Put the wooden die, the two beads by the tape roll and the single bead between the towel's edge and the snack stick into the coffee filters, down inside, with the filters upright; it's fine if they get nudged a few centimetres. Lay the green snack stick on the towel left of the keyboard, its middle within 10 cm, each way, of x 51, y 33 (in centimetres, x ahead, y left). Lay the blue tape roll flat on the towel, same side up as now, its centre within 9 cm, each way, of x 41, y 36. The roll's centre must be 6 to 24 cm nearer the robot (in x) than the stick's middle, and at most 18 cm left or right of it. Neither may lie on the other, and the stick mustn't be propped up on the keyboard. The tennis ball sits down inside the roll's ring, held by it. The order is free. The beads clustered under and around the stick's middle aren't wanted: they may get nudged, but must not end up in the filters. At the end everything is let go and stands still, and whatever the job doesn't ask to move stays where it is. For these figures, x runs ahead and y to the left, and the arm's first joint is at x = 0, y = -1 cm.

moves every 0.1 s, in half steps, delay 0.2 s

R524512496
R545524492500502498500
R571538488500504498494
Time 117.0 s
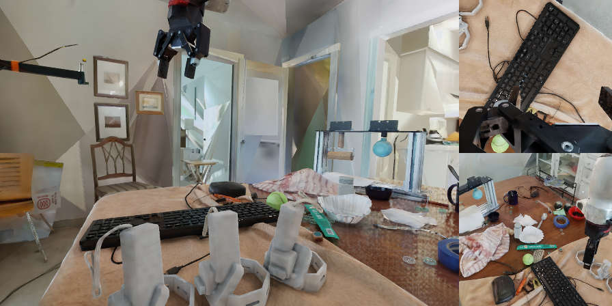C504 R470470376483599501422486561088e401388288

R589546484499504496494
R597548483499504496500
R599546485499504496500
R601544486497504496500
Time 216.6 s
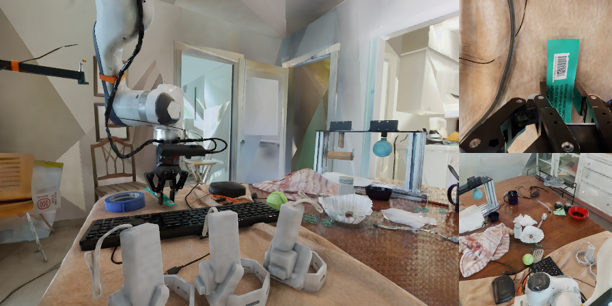C504 R454551424498600499420498440032e434408339

R516506524501508496515
R516504522501508496515
R516502522499508496515
R516502522499506496507
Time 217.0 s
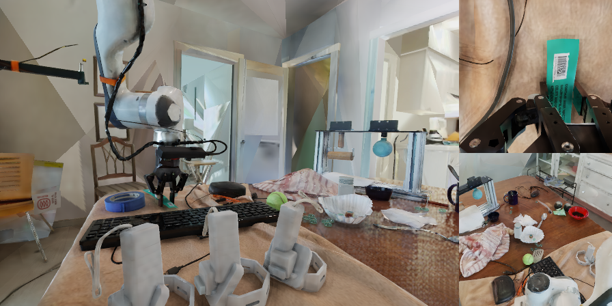C504 R454552424498600499420498440036e434409340

R516502522499506496500
R513502518500506498500
R508504511
R505504505
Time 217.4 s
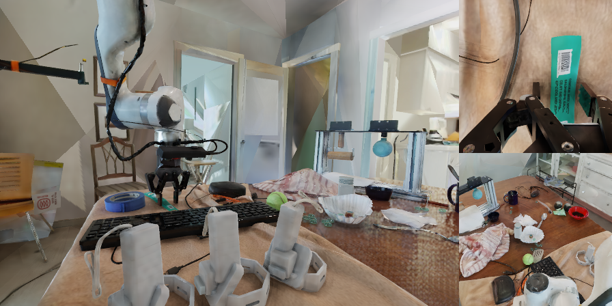C504 R455552426499600500419499441047e434410341

R502502500
hold
R499496494
R499496494
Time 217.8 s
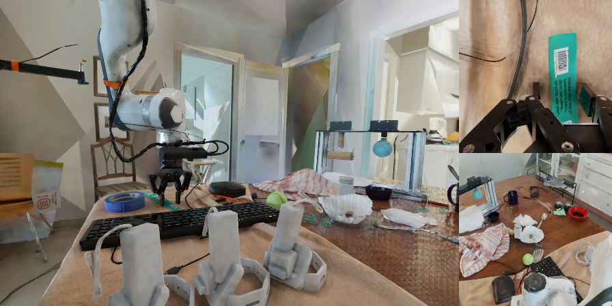C504 R456553428499600500418500443047e435411342

R499496494
R499496496
R499496496
R500496498
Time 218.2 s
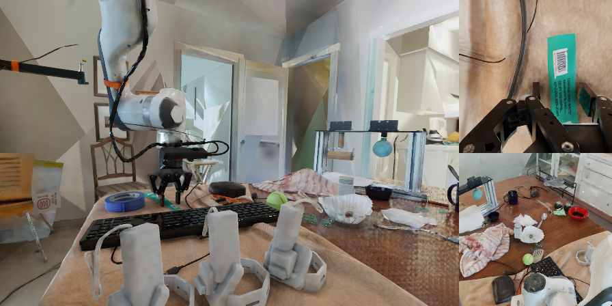C504 R456553427499600500418499443047e435411342

R500496498
R500496498
R500496498
R500496498
R500496498
R500496498
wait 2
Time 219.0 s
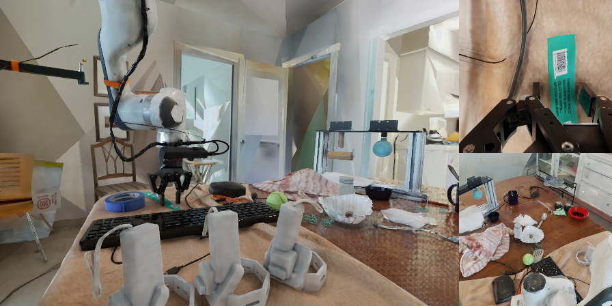C504 R456553427499600499418499443047e435411342

hold
R497502496
R497502496
R498502498
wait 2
R498474500
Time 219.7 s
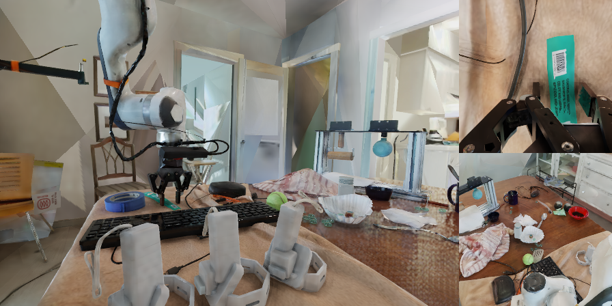C504 R456553427499600499418499443047e434410341

R500448500
R506422499500504500500
R511404496500508500500
R529406493500516502500
R543414492500522502500
R563442491501528504509
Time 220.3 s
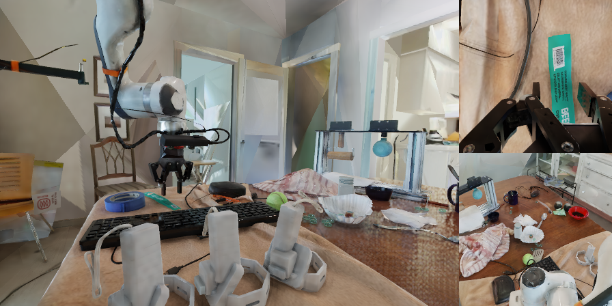C504 R458543427501600499417500444047e432406338

R578466494501532504509
R587484499501534504506
R594498504501536504505
R595504508503538506505
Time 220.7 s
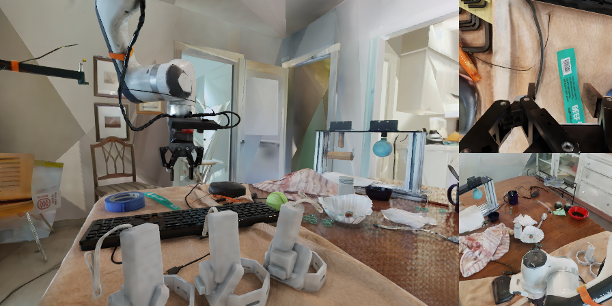C504 R467533425502600499412501453056e431403332

R593512512503540506505
R596516514501540506506
R596518516501542506506
R596520518501542506500
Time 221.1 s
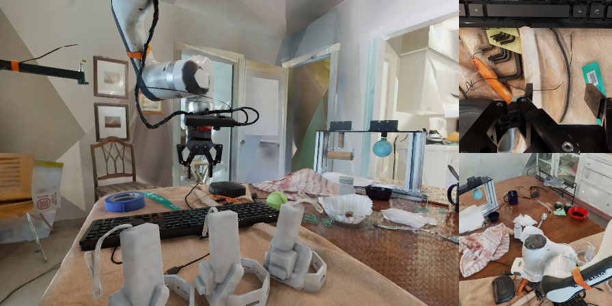C504 R481531422502600499405502469062e435404332

R599520519501542506506
R601520519501542506506
R601520519503542504500
R603520518503540504505
